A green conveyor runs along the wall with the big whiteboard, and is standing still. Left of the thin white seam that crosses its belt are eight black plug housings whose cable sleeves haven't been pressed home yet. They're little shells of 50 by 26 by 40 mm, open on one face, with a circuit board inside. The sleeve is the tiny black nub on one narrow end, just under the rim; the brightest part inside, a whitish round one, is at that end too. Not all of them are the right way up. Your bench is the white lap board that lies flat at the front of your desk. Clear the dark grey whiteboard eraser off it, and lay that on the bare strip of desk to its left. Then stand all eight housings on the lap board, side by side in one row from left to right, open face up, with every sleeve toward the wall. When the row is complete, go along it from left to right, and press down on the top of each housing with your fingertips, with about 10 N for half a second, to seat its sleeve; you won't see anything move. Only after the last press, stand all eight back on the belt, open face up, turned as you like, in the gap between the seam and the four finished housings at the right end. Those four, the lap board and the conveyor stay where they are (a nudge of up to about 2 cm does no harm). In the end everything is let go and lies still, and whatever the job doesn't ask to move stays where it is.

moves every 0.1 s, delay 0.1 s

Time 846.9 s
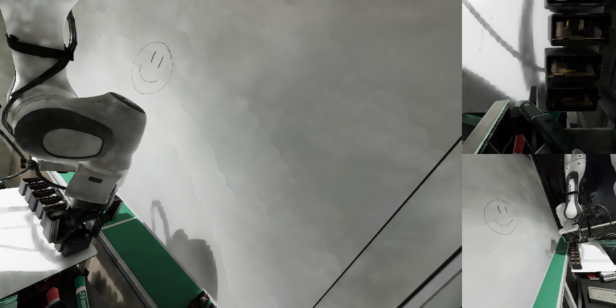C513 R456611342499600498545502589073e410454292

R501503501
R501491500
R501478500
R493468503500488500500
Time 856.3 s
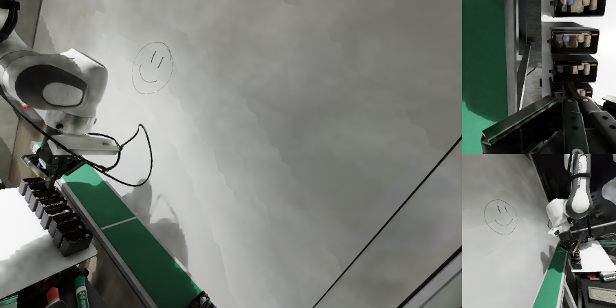C513 R417603364498600498454497411000e401452290

R505506489
R501506491
R500506490500499499500
R501506490
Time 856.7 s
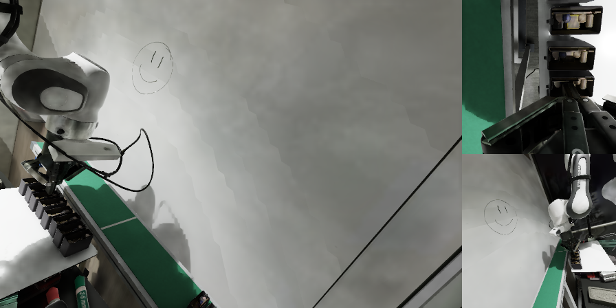C513 R419605362498600498454497411000e402452289

R501506490499499499500
R501506490
R501507489499499499500
R500509487498499499500
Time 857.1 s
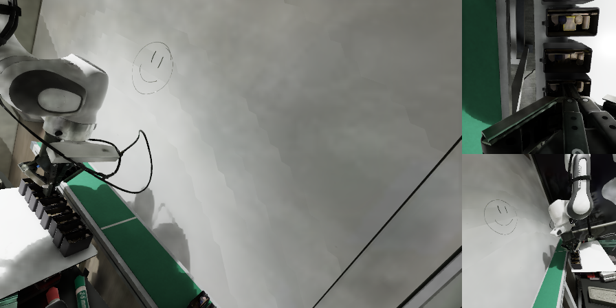C513 R419605361498600497454497411000e402452289

R500511484497499499500
R499514482497499499500
R499513482497499499500
R499513482497499499500
R499513482497499499500
R499513482497499499500
R499513482497499499500
R499513482497499499500
R499513482497499499500
R499513482497499499500
R501504489499499499500
R502494497500499499500
R507488494
R512483492
R522486487
R530490482
R525498486501499499500
R516504490
